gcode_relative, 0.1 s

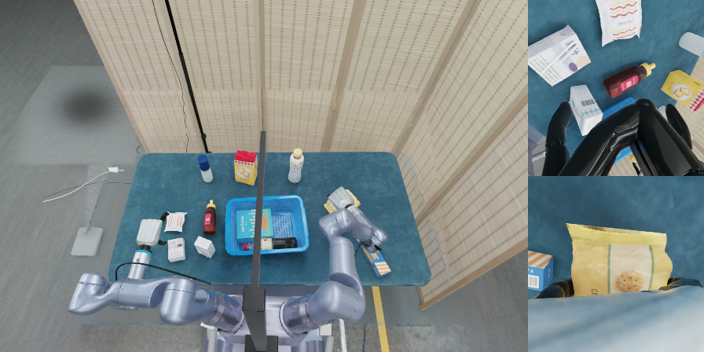R 487 -326 117, 11 -7 -99, 81 58 5, 78, tips -16 82 131, -25 145 142, -29 79 91, -40 82 72, -55 80 61. L 325 407 180, 43 -43 -79, 87 -4 50, 102, tips 21 69 138, 32 158 137, 32 78 86, 43 81 68, 57 78 58. Camera -175 -21 1325, 56 3 -83, 3 -100 -1

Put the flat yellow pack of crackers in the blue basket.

T1 G91 G1 X-0.4 Y13.7 Z6.4 A0.2 B-0.3 C3.6 S30.8
